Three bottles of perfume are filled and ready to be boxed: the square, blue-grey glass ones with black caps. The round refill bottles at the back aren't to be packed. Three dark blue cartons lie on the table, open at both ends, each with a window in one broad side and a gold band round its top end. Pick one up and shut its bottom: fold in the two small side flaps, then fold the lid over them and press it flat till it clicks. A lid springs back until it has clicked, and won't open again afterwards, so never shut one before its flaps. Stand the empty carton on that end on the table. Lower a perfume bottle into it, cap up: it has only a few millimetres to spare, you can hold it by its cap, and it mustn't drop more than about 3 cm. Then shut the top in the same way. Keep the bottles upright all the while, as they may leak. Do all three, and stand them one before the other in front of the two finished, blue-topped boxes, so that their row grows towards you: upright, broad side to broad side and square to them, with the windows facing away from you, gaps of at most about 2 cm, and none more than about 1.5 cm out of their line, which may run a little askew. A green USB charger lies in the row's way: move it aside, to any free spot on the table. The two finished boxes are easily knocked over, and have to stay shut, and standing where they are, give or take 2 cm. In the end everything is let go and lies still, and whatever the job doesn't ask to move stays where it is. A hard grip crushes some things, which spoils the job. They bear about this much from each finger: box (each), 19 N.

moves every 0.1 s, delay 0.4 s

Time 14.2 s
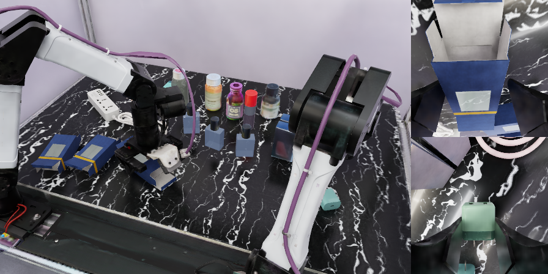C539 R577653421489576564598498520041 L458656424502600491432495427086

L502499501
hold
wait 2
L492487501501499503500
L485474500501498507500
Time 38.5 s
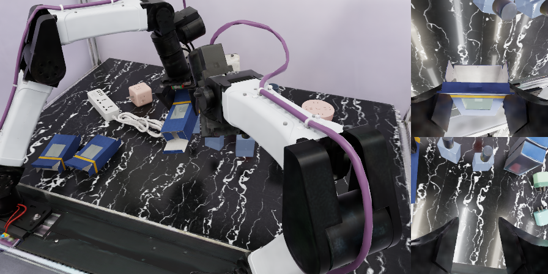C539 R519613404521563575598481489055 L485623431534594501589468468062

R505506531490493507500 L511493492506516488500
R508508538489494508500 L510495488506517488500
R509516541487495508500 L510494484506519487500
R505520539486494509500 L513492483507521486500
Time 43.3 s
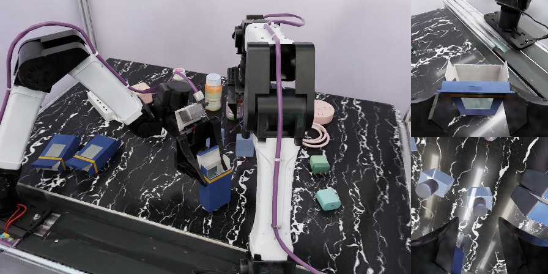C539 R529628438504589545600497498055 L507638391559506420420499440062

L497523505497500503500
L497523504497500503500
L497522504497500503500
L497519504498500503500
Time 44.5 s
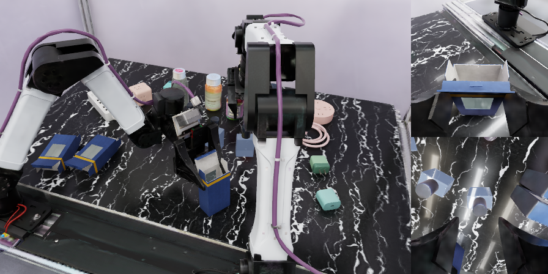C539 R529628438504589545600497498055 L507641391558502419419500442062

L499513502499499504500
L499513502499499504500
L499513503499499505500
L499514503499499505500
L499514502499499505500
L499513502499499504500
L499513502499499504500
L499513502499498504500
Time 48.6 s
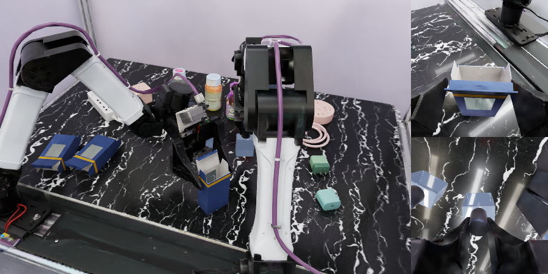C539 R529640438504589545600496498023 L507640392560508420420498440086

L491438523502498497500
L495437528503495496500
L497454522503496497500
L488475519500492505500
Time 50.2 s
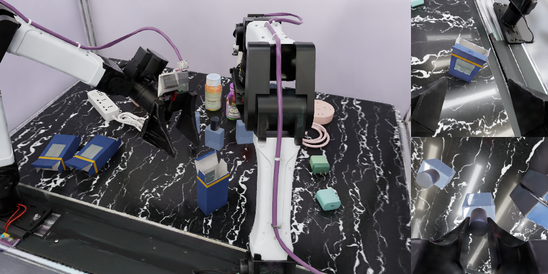C539 R529625436499591541599496512023 L487628403574527438446467422086

R478455459503486502500 L476506517499483515500
R474460457502485501500 L476506518499483516500
R473467457501485501500 L476506517499483515500
R472473452501485501500 L475506517499483515500
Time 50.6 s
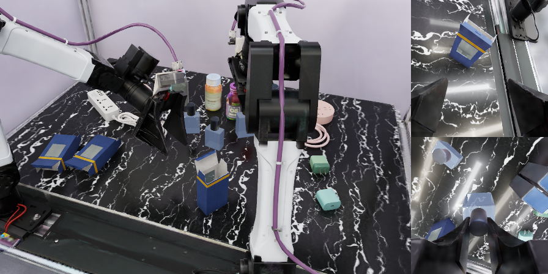C539 R527614429494591541598497521023 L481629405577536447462459417086

R472480449500485502500 L474506517499483516500
R474486449499486502500 L475505517499484515500
R473490448499486502500 L474506517499483515500
R472494449499485501500 L473505517499483515500
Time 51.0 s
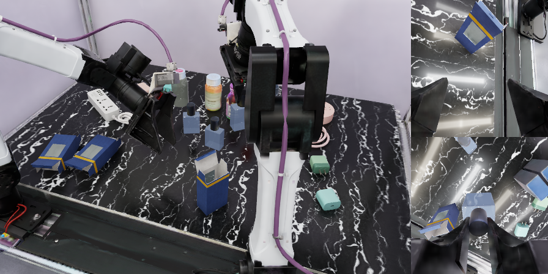C539 R522603421489589544594495533023 L475631408578545456479453414086

R474499451499486501500 L474505516500484514500
R475504453499486501500 L471506517499482517500
R477510454499486501500 L468508519499480519500
R482515461498489501500 L465509520499478521500
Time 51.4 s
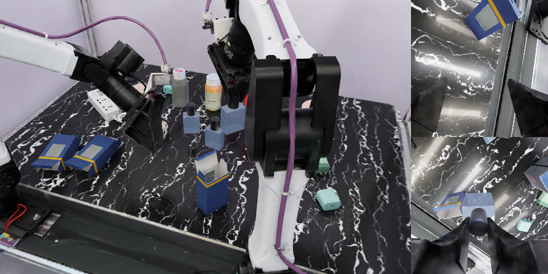C539 R515599408484588544590495544023 L469633410576554465496449414086

R486517470498491501500 L463507522500478521500
R491511484499494502500 L463506522500478521500
R493508492500496502500 L463504523500477521500
R493503495501496502500 L464503524501477521500
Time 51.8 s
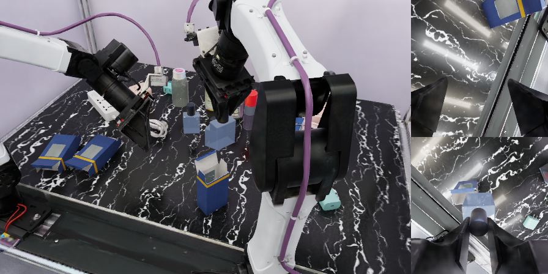C539 R509600396479589540583495555023 L461635413571566474517448416086

R493503495501497502500 L465500524502478521500
R494503494501497502500 L464499525503478521500
R494503494500497502500 L463500525503478521500
R495502494 L462502525503478522500
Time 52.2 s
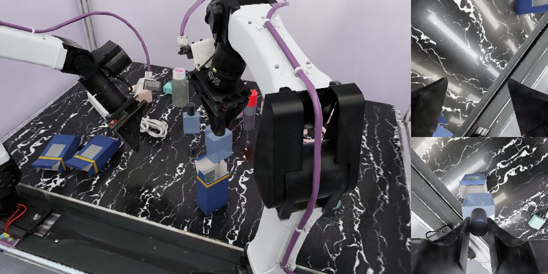C539 R509602393478590538582496557023 L452638416560579484543452424086

R496499497 L461503524502478523500
R498500498 L461504524502478523500
L460506523502479523500
L468503518502484518500
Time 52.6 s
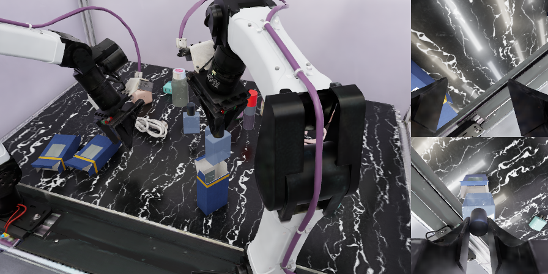C539 R508603392476589538581497559023 L443639420546588494564462433086

L470502517502486517500
L474499516503487516500
L474499517503488515500
L476499515503489514500
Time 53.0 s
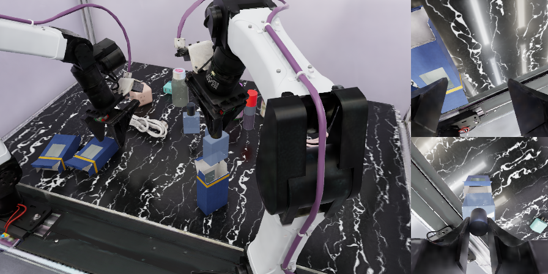C539 R507603391475589538580497560023 L435641424529596500580476446086

L478498514502490512500
L480498513502492511500
L481497513502492510500
L482498513502493509500
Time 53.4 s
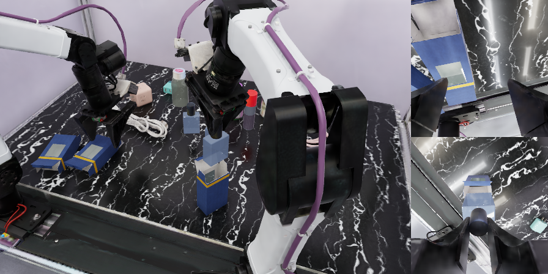C539 R507603391475589538580497560023 L431642426518598503587485453086

L482497512502493509500
L484497511502494508500
L486495510502495507500
L488494509502496506500
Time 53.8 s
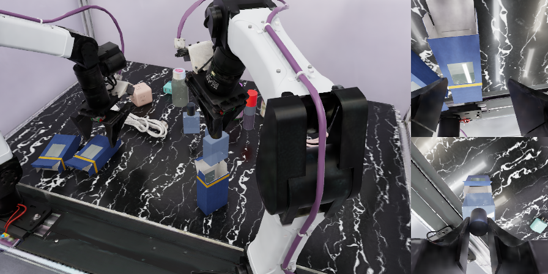C539 R507603391475589538580497560023 L428643427512599503590491458086

L490494508502497505500
L490494507502497504500
L490494507502497504500
L490494507502497504500
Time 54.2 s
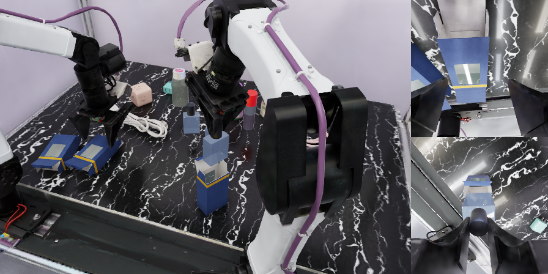C539 R507603391475589538580497560023 L427643428508600503592494461086

L491495506502498504500
L494496503501499503500
L496499501
L498500500
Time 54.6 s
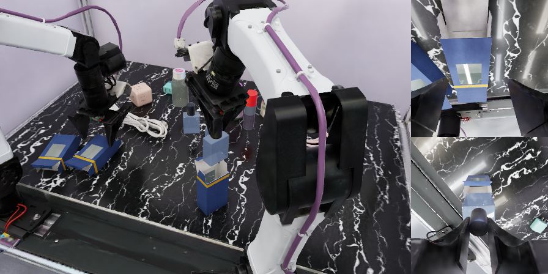C539 R507603391475589538580497560023 L426643429507600504592495462086

hold
hold
hold
hold
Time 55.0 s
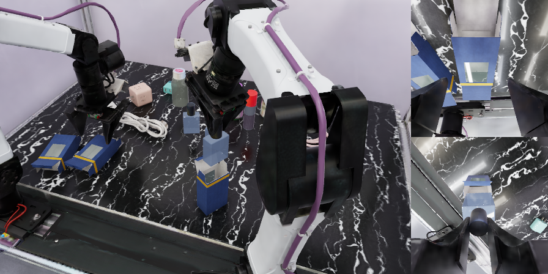C539 R507603391475589538580497560023 L424642430504600505593498463086

R499502502501502500500
R498505503501504500500
R498506503501504500500
R498506502501504500500
R499505500501504500500
R499505499501504500500
R499503499501504500500
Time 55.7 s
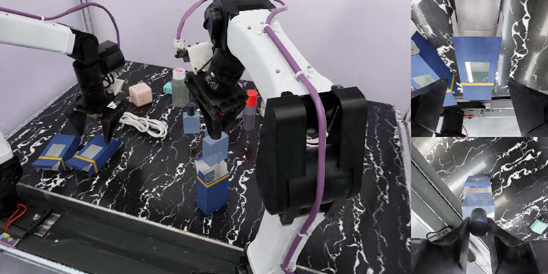C539 R507604392475589538580497560023 L424642430504600505593498463086

R500499500502504500500
R501496501502503500500
R501496500502503500500
R501496500501503500500
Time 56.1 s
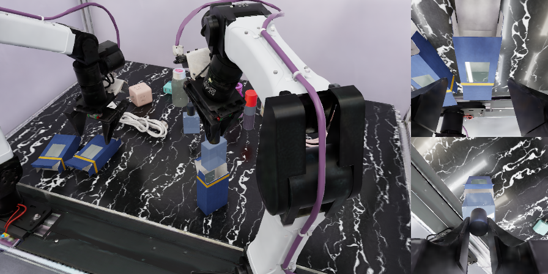C539 R506607391476590537581498559023 L424642430504600505593498463086

R501497500501503500500
R501497500
R501497500
R500497500
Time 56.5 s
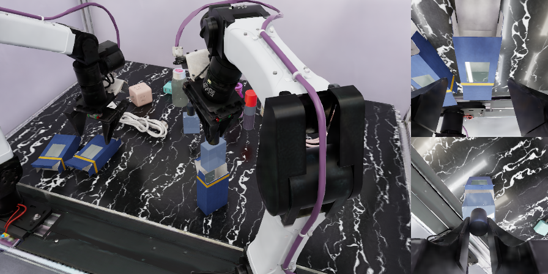C539 R506607392476590537581497558023 L424642430504600505593498463086

hold
hold
hold
R499504503501500501500
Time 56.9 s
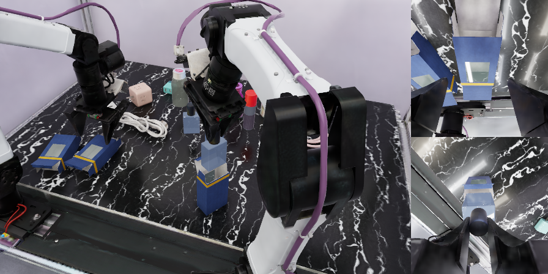C539 R506607391477589539583497556023 L424642430504600505593498463086

R499509505502500501500
R499515503
R500519500
R500514500
R499511501
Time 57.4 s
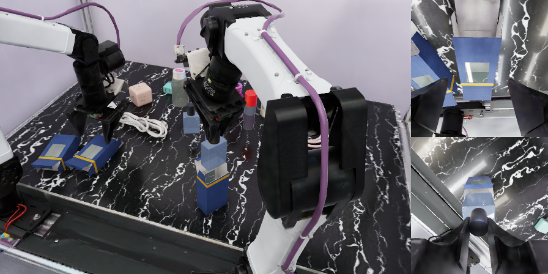C539 R506607392477589540583497556023 L424642430504600505593498463086

R499510503
R499512501
R500512500
R500509500
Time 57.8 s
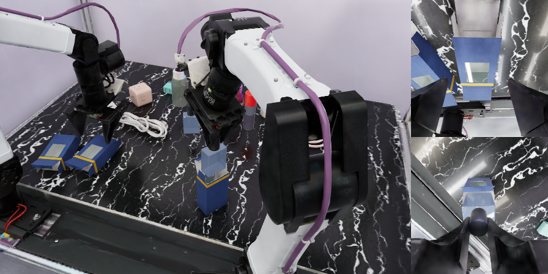C539 R506611392477589540583497556023 L424642430504600505593498463086

R500509499499499500500
R500509499
R500510498
R500509498
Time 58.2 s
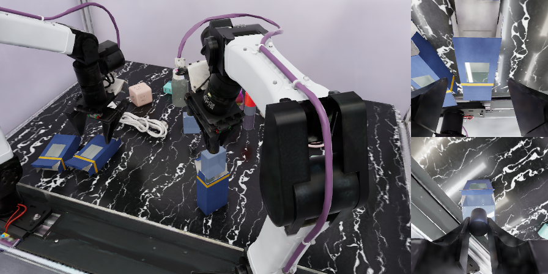C539 R506614392477589540583497556023 L424642430504600505593498463086

R500506498
R500504499
R500503498
R500503498
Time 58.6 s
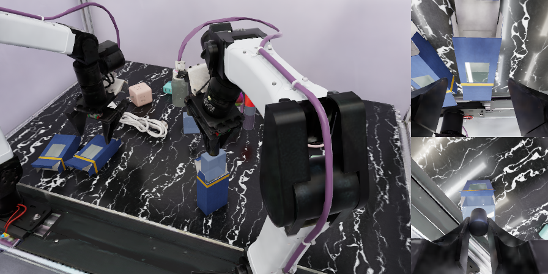C539 R506616392477589540583497556023 L424642430504600505593498463086

R500502499
hold
hold
hold
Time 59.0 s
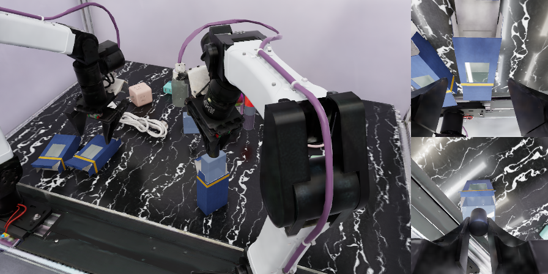C539 R506616392477589539583497556023 L424642430504600505593498463086

R499509503501500501500
R498518507503500501500
R498526507503500501500
R497528507503500501500
R497527507503500501500
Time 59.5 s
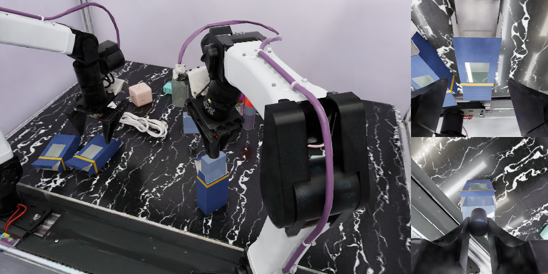C539 R506617392477589540583497556023 L424642430504600505593498463086

R498526507504500501500
R498525506503500501500
R498524505
R498520504502500501500
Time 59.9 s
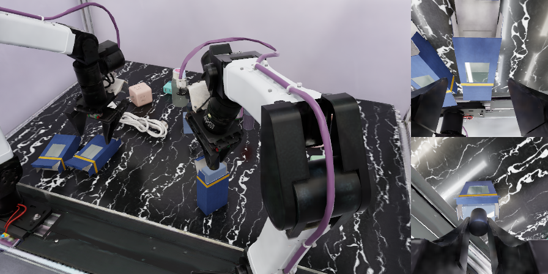C539 R506627391477589539583497556023 L424642430504600505593498463086

R499518502501500500500
R498511502
R498505503
R498502503
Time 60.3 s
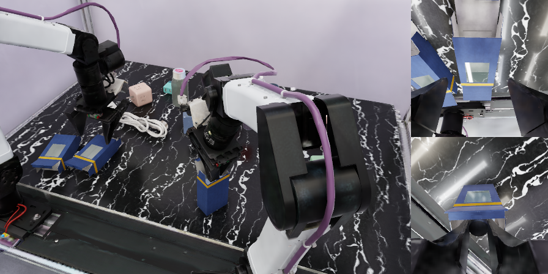C539 R506636391477589539583497556023 L424642430504600505593498463086

R499501502
R499502501499500500514
R499502501499500500509
R499502501499500500506
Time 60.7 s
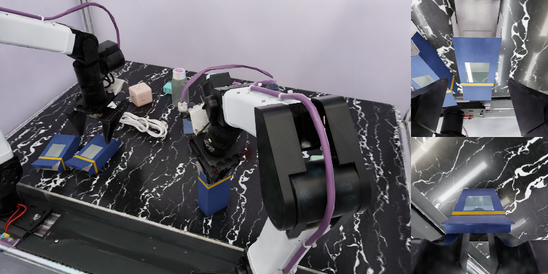C539 R506638391477589540583497556023 L424642430504600505593498463086

R500502500
R500502499
hold
hold
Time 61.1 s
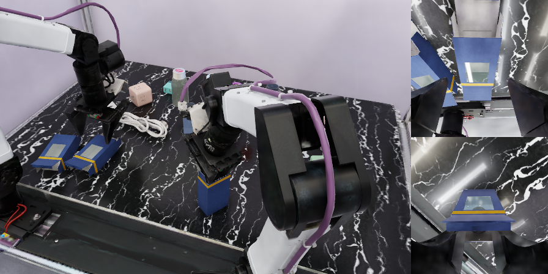C539 R506638391476588540583496556032 L424642430504600505593498463086

R502489493496500499500
R504477486493499498500
R502462493495498497500
R499452502499497498500
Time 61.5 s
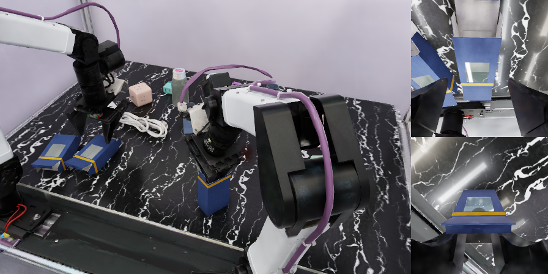C539 R506639391477589540583497556032 L424642430504600505593498463086

R499465502499497498500
R502482496498497498500
R504497491496498497500
R504500491496498498500
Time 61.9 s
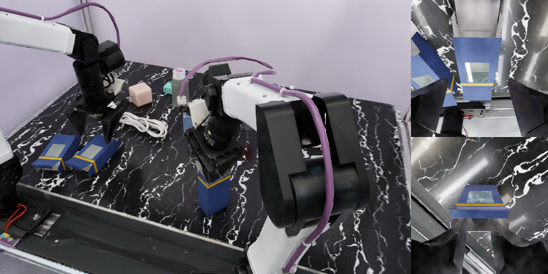C539 R506630392477589538582497557032 L424642430504600505593498463086

R503499495498499498500
R503498496
R502497498
R502497500
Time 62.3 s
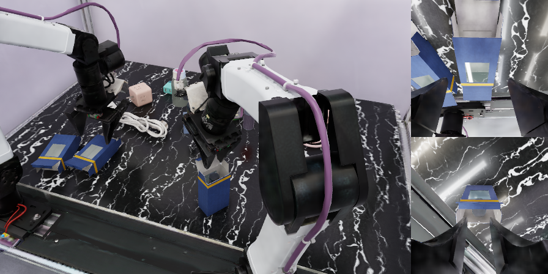C539 R506626392477590537582497558032 L424642430504600505593498463086

R501496501
R500497502
R501498502
R500499502
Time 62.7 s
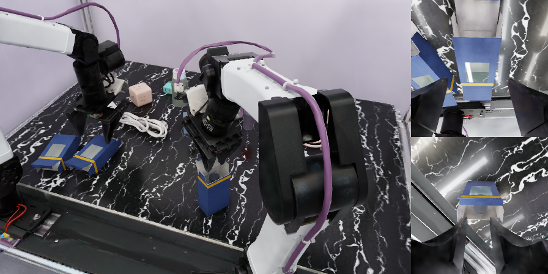C539 R506626390477591535581497559032 L424642430504600505593498463086

R500498502
R500499501
hold
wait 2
R500500500500500501540
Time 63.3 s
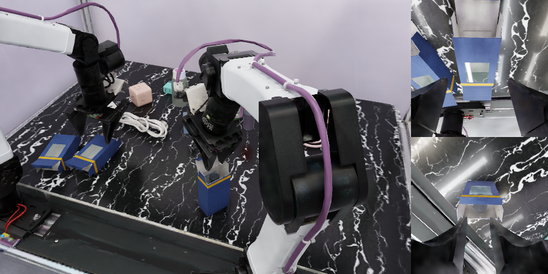C539 R506625391477591536581497559032 L424642430504600505593498463086

R500500500500500501540
R500500500500500500540
R500500500500500500517
R500500500500500500512
hold
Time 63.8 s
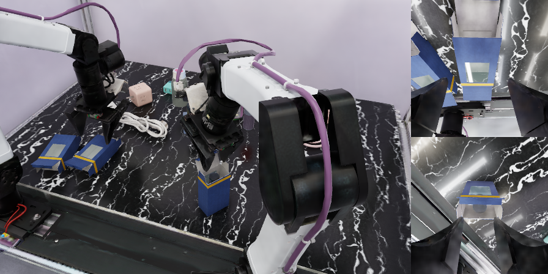C539 R506625391478591536581497559056 L424642430504600505593498463086

hold
hold
hold
R501505501500502500500
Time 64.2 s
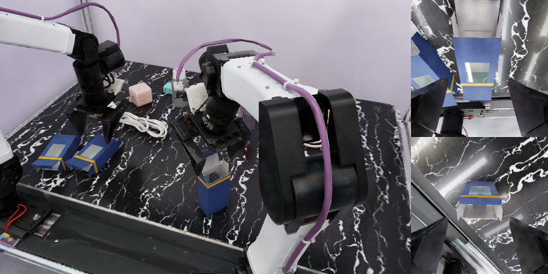C539 R506625391478591536581497559086 L424642430504600505593498463086

R501510502500504500500
R501510502500504500495
R501510501500503500495
R501510500499503500490
R501509499499502500490
R501510498499502500490
R501511498498502500490
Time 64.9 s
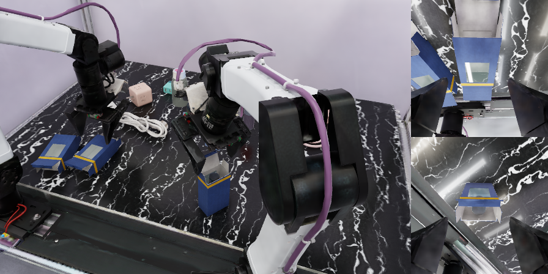C539 R506626392478590537581496558082 L424642430504600505593498463086

R501510498498502500490
R500507500499502501490
R500509501500502501490
R500511500499502501490
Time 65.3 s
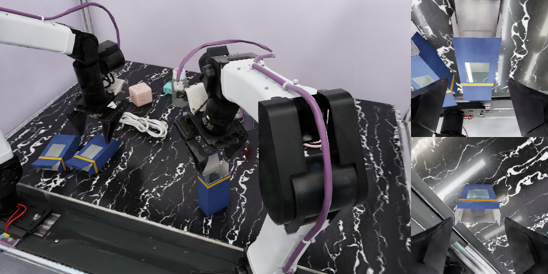C539 R506627392478590537581496558069 L424642430504600505593498463086

R500513500499502501490
R500516498498502501490
R501521494496501500490
R502527489494501500490
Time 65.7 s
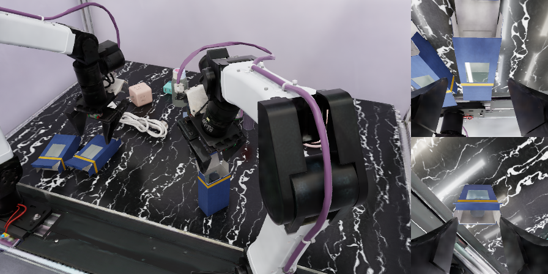C539 R506627393478589539582495558055 L424642430504600505593498463086

R503529484492501499490
R505531479489501499490
R506530476487501498492
R507530474485501498500
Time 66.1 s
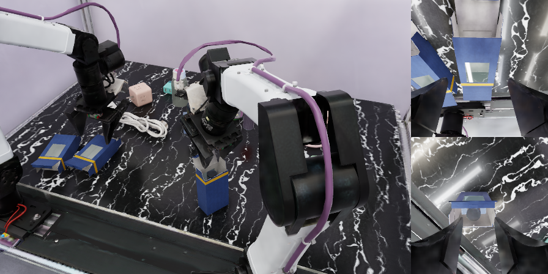C539 R505627396477586545582492557041 L424642430504600505593498463086

R508517468481502496500
R507492472483502496500
R501467488491501498500
R497452503498501500500
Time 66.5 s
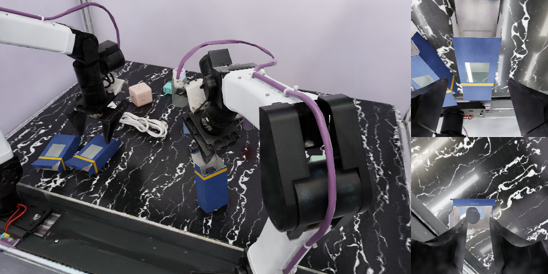C539 R505629397477585547582491557031 L424642430504600505593498463086

R497466504
R499485497496501500500
R501501491493501499500
R501504491494501499500
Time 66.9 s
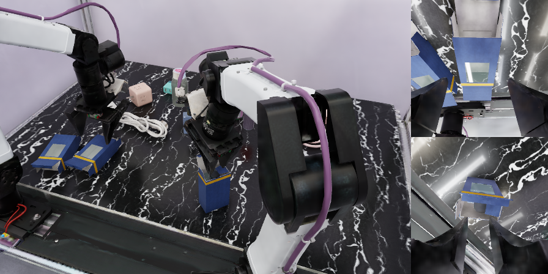C539 R506624393479590538582495557030 L424642430504600505593498463086

R500501495496501500500
R499500497
R499499498
hold
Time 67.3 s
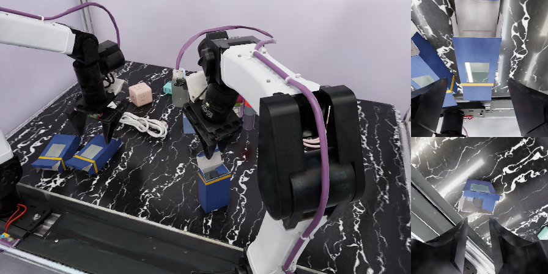C539 R506620393479591537582495557030 L424642430504600505593498463086

hold
hold
hold
hold
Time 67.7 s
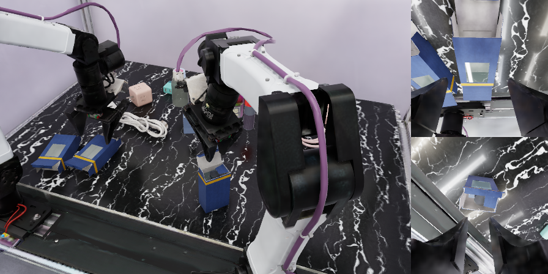C539 R506620392480591535582496557030 L424642430504600505593498463086

hold
R499505504502506501500
R500509509503511502500
R501515507503513501500
R503521503502513500500
R504519500501509499540
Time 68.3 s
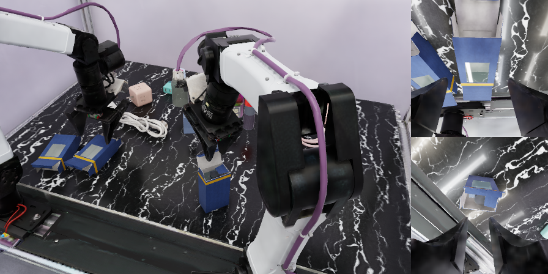C539 R506620392480591535583497556030 L424642430504600505593498463086

R503512501501506499540
R503505503503503499540
R503504502503502499519
R503504501502501499514
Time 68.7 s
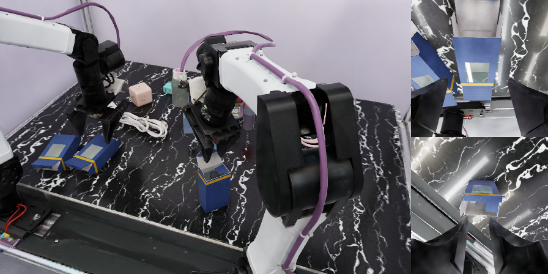C539 R506623393482591537588498548035 L424642430504600505593498463086

R503504500502501499505
R503504500
R502502500
hold
